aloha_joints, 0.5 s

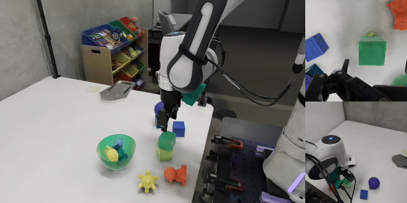R joints -13 13 -2 -154 1 167 -5, 395 -102 163, 0 0 -100, 16 99 0, 88. Camera 242 520 657, 29 -80 -52, -94 -34 0
[-0.224, 0.218, -0.030, -2.688, 0.016, 2.910, -0.096, 1.00]

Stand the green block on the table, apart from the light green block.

[-0.245, 0.468, -0.008, -2.606, 0.019, 3.075, -0.100, 1.00]
